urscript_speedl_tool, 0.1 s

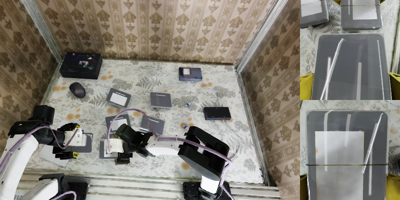R -142 843 255, -63 77 9, -7 -17 98, 83. L -295 749 255, 41 90 16, 5 15 -99, 83. Camera 884, 1 85 53, 100 -1 0

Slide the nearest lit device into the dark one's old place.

speedl(in_tool([-0.105, -0.007, -0.077, 0.00, 0.07, -0.07]), a=5) # right
rq_move(141) # right
speedl(in_tool([-0.002, -0.004, -0.003, 0.00, 0.00, 0.00]), a=5) # left
rq_move(138) # left
